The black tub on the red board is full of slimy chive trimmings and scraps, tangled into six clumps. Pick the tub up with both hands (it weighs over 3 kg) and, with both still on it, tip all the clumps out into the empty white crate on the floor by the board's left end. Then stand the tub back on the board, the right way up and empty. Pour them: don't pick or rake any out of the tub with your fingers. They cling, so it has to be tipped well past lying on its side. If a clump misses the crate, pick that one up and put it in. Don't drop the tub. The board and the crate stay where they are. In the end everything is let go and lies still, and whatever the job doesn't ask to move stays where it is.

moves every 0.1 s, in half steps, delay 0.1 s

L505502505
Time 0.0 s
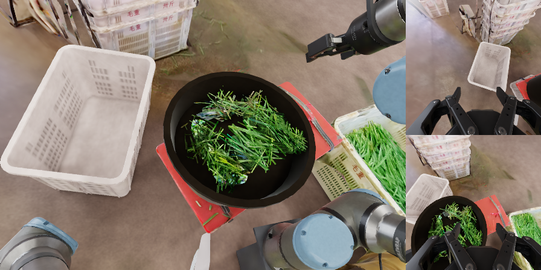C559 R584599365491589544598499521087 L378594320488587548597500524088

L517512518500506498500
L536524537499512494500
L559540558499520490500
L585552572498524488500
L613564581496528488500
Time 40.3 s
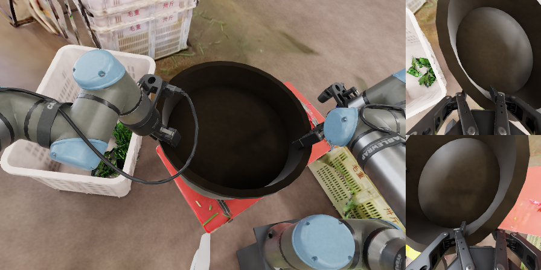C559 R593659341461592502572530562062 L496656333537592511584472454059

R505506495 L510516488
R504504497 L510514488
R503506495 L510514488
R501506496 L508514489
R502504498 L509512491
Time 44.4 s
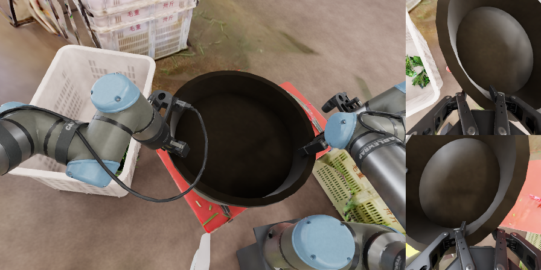C559 R599666339461592501571530564062 L501664330537592512585471455059

R496504501 L501512492
R496502501 L501512492
R496504503 L501512494
R496504501 L499512492
R496504501 L499512492
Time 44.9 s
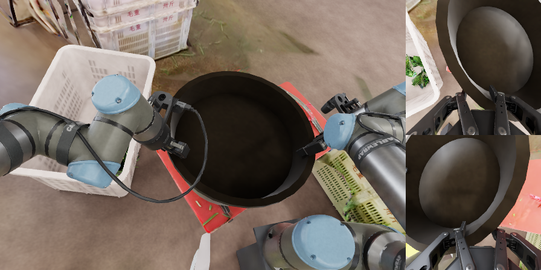C559 R599667339461592501571529564062 L501665330537592512585472455059

R496502501 L501510492
R496500501 L501508494
R496500501 L501508494
R496500501 L501508494
R496502501 L501506494
R496502501 L501506494
R496500501 L501506492
R500500500500500500490 L500500500500500500490
R500500500 L500500500
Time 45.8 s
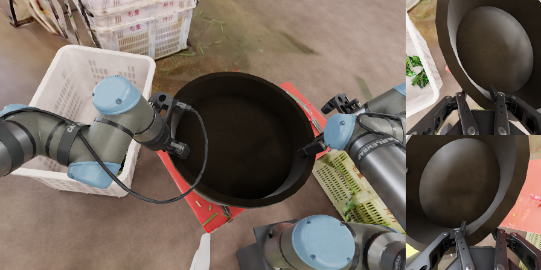C559 R599667339461592501571529564062 L501665330537592512585471455059

R504500499 L500500498
L497502494
L495502497
L495504497
R500500502 L495508497
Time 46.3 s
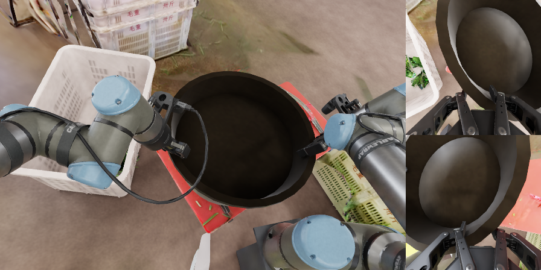C559 R599667338461592501571529564062 L502664330538592513584471454059

R500502502 L495508497
R500504502 L495510497
R500506502 L495512497
R500500500 L500500500500500500490
R500500500 L500500500
R498500502 L502500498
R500498502 L499502494
R501498504 L497502494
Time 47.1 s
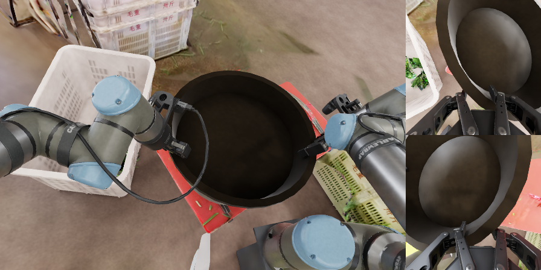C559 R600667338461592501571529564062 L502664330538591513584471454059

R503498504 L495504493
R503498504 L495506493
R501500504 L493508493
R501500504 L493510495
R501502504 L495512495
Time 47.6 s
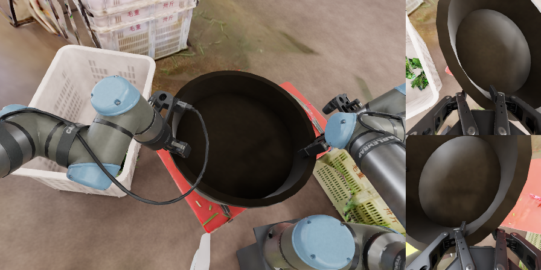C559 R600667338460592501571530564062 L502663330539591514584471454059

R502504502 L495514493
R502504502 L495514493
L495512493
L495512493
L495512493
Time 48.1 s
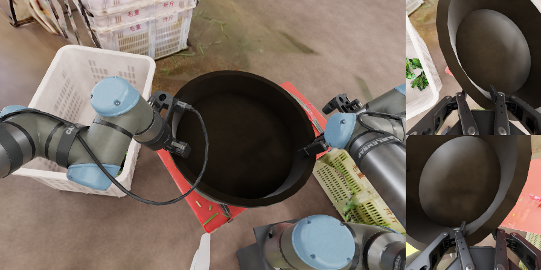C559 R599667339460592501571530564062 L502664330539591514584471454059

L495512493
L495510493
L495510493
L495510493
R502502502500502498525 L495510493496500501529
R502502500500502498525 L495510493496500501529
R502502500500502498525 L495510493498500502529
R502504498498502500520 L495510495498498502520
R500504498498502500506 L495510495496498503507
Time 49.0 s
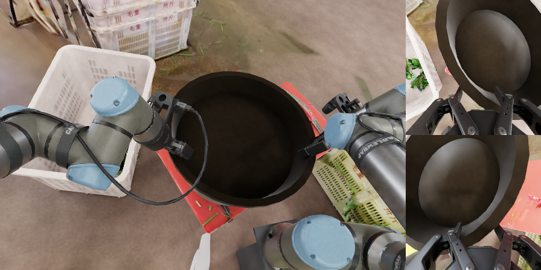C559 R600667339461592502571528565084 L502664330539591514584471453084

L497506496
L498504498
hold
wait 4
R506486499 L493484497
R514470498 L487470496
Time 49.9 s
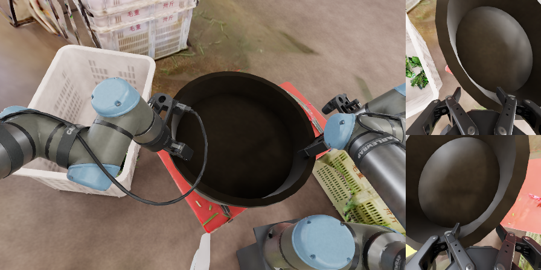C559 R600667339461592501571529564087 L502665329538592512584471455088

R522450499 L481452493
R524444501 L479446493
R516440502501500496500 L473430492500500502500
R508440501501500494500 L467420495501500506500
R500430500501500490500 L459402496500500512500
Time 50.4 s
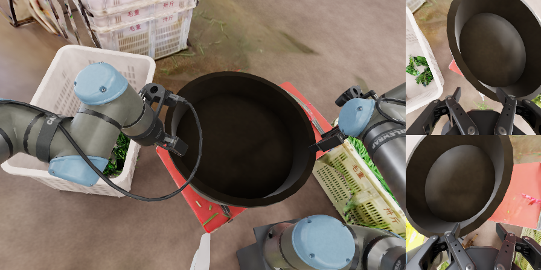C559 R604655338463593502572527564087 L496652327537592512585472455088

R500422502500500488500 L453392497500500514500
R500416502502500486500 L451384495500500514500
R502418502502500486500 L450384493500502512500
R502428500502500488500 L459400494499502510500
R500442500503500490500 L465418497499500510500
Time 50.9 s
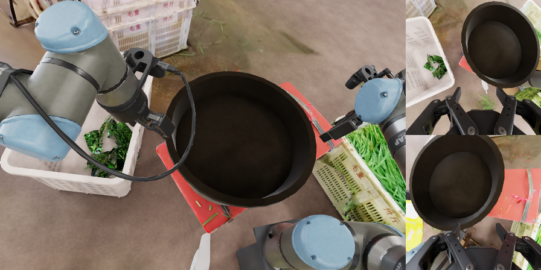C559 R604637339473596502574519564087 L485627326527596511587481454088

R500468500 L482456499
R500486500 L492480499
hold
hold
hold
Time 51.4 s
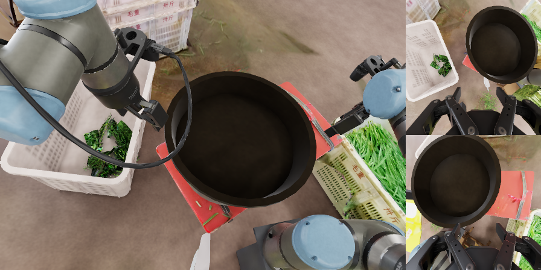C559 R604634339475597503575517564087 L483621326524596511588483455088

hold
hold
hold
hold
hold
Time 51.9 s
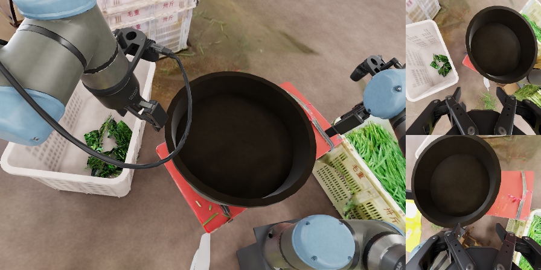C559 R604634339475597503575517564087 L483621326524596511588483455088

hold
hold
hold
hold
hold
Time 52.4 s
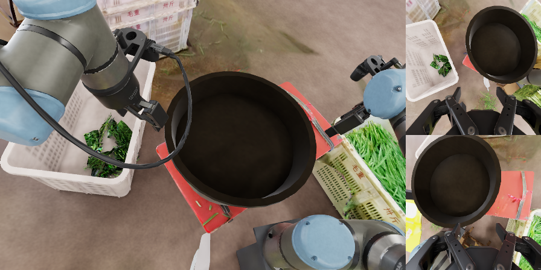C559 R604634339475597503575517564087 L483621326524596511588483455088

done
